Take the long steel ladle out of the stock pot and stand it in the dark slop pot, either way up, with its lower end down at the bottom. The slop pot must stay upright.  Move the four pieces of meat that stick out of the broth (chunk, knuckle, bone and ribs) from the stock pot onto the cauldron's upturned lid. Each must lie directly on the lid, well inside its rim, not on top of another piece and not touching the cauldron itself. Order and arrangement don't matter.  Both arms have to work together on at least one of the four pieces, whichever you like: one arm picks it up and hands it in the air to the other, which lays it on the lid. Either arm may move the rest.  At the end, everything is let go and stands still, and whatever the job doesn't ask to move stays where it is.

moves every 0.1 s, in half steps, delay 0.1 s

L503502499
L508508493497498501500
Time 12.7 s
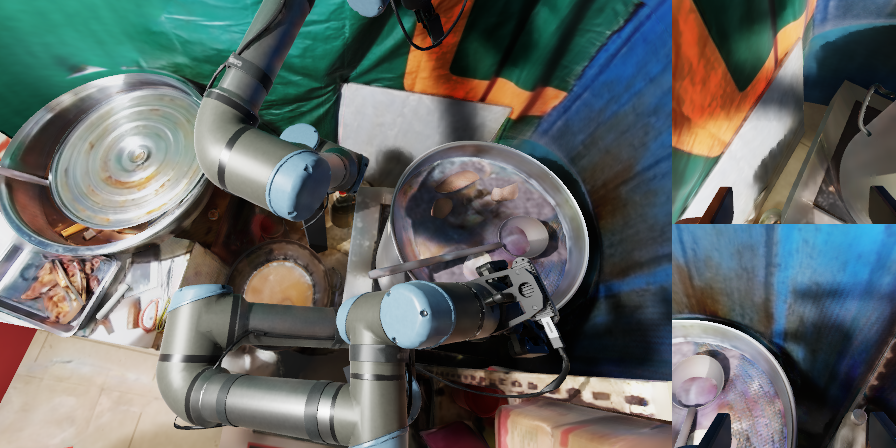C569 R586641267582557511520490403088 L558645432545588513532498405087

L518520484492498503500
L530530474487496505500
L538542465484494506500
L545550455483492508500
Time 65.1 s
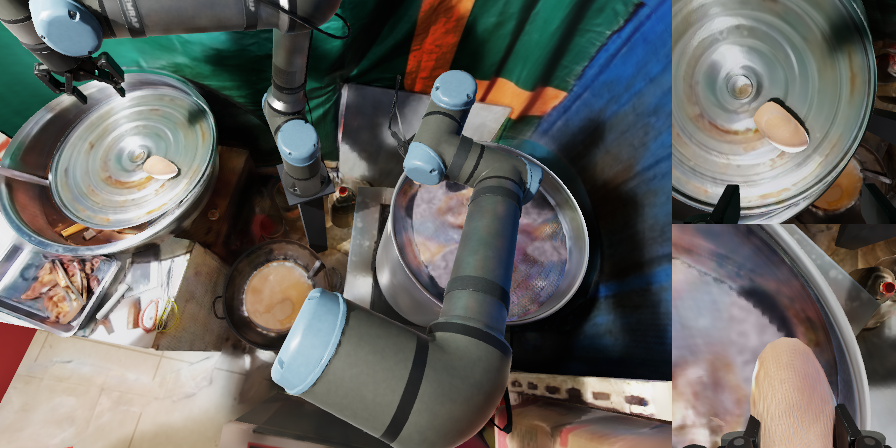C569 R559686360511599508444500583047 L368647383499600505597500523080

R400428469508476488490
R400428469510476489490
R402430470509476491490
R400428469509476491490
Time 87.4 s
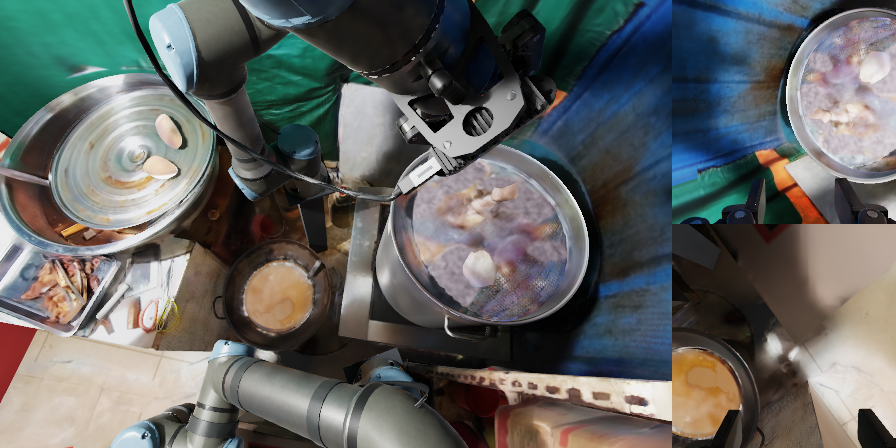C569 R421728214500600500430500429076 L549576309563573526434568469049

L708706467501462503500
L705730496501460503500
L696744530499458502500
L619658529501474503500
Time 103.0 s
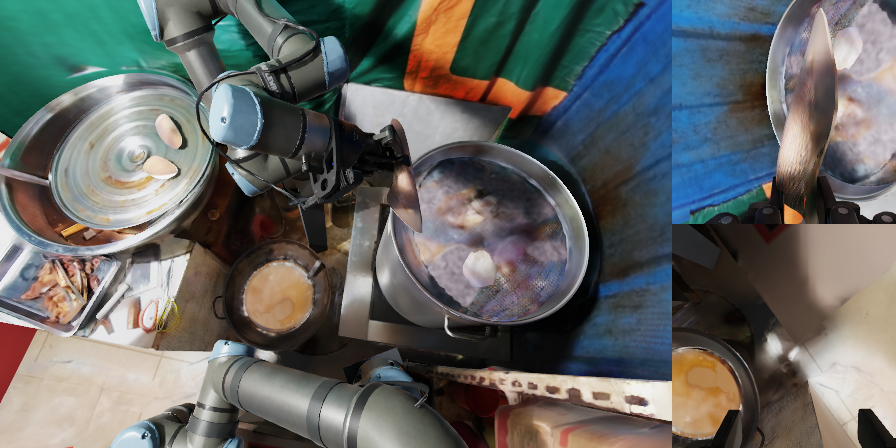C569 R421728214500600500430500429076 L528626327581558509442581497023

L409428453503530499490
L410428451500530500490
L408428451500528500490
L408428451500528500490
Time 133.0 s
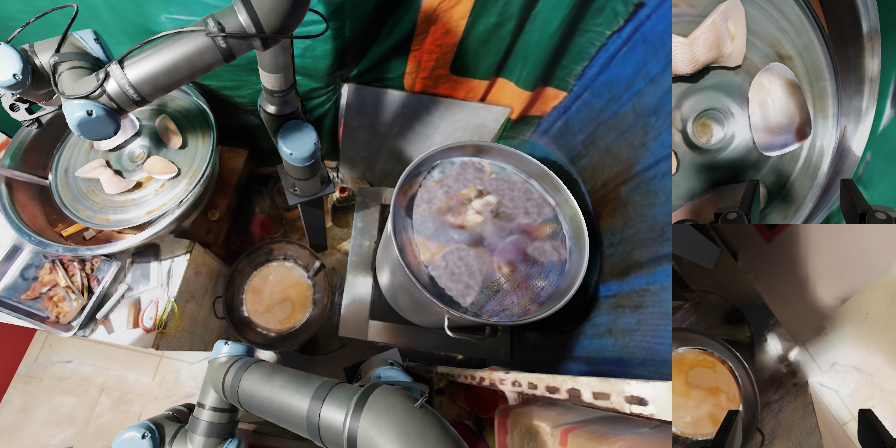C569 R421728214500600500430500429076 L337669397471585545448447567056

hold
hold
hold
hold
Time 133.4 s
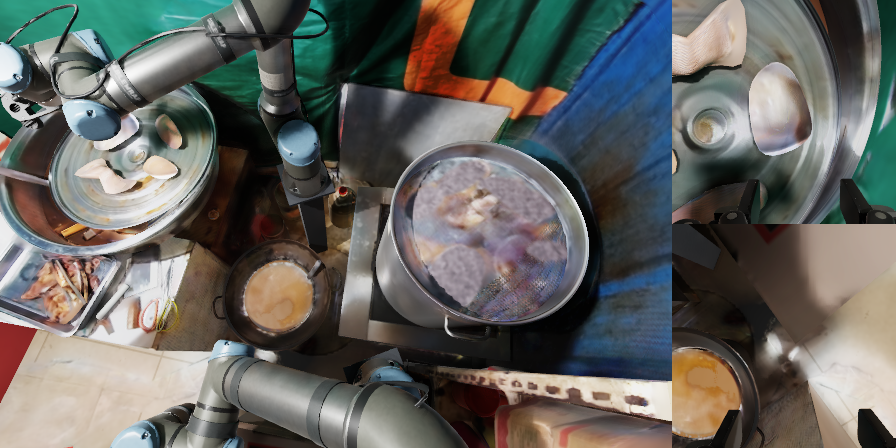C569 R421728214500600500430500429076 L337670397471585545447447567056

hold
hold
hold
hold
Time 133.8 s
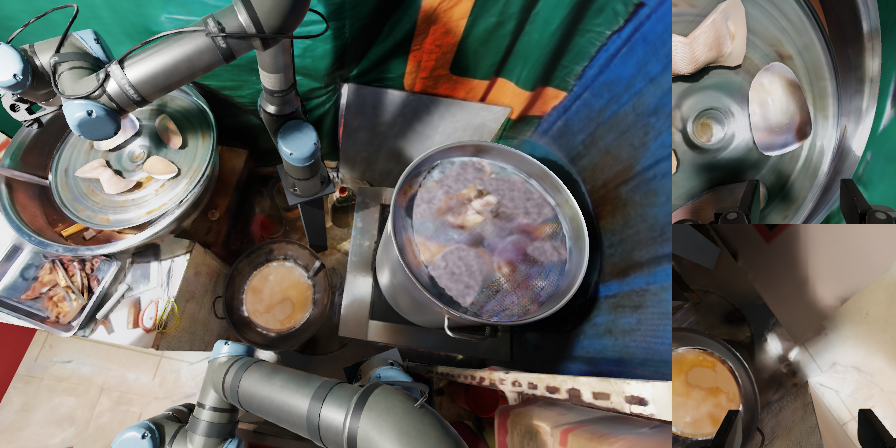C569 R421728214500600500430500429076 L337670397471585545447447567056

hold
hold
hold
hold
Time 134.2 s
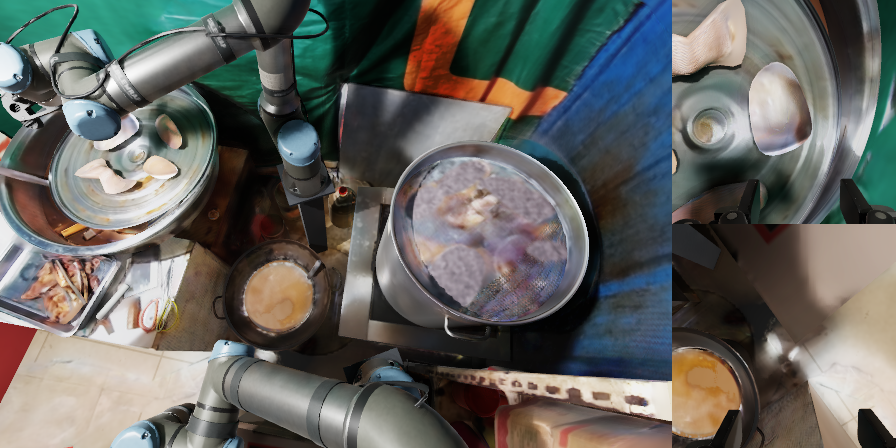C569 R421728214500600500430500429076 L337670397471585545447447567056

done
